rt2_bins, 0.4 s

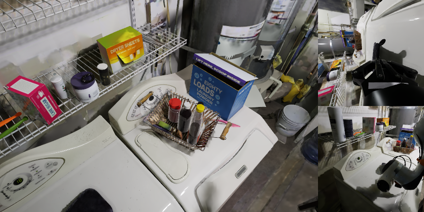R 426 107 56, 15 -93 -34, -5 34 -94, 3. Camera 138 -9 908, 48 -45 -75, -68 -73 0

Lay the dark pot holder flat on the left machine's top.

0 128 128 110 137 130 128 250
